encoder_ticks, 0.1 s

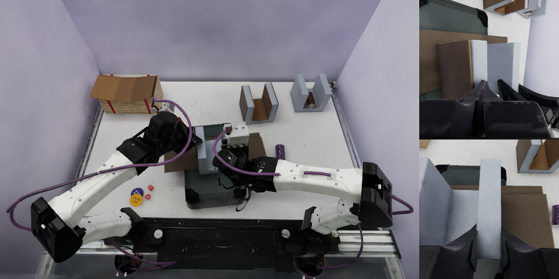R joints 69 78 58 -24 55 39, 233 -37 203, 91 10 -40, 11 -99 0, 25. L joints -40 62 55 -27 -3 -59, 251 74 240, 68 -49 -55, 6 -71 70, 0. Camera -203 21 949, 54 2 -84, 0 -100 -2
2837,2939,2704,1776,2675,2486,25,1595,2751,2674,1742,2011,1372,0

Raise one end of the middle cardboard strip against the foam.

2837,2939,2704,1776,2675,2486,14,1596,2756,2670,1731,2000,1375,0
